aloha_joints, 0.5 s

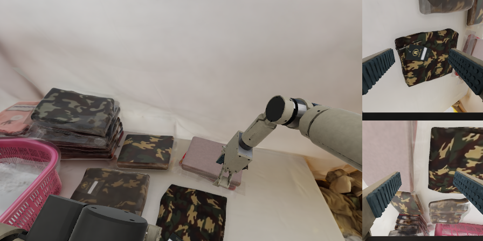R joints -106 -111 -104 46 37 61 104, 762 -121 142, 21 24 -95, -95 26 -14, 74. L joints -59 109 10 -84 104 -81 -1, 535 68 146, 47 -5 -88, 85 -24 47, 75. Base. Camera 408 1 627, 80 0 -60, 0 -100 0
[-1.038, 1.903, 0.172, -1.461, 1.814, -1.411, -0.016, 0.99, -1.847, -1.938, -1.809, 0.800, 0.654, 1.068, 1.817, 0.99, 0.000, 0.000, 0.000]

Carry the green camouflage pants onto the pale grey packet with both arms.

[-1.039, 1.903, 0.172, -1.461, 1.813, -1.410, -0.017, 0.99, -1.847, -1.938, -1.808, 0.800, 0.654, 1.068, 1.816, 1.00, -0.008, -0.005, 0.005]
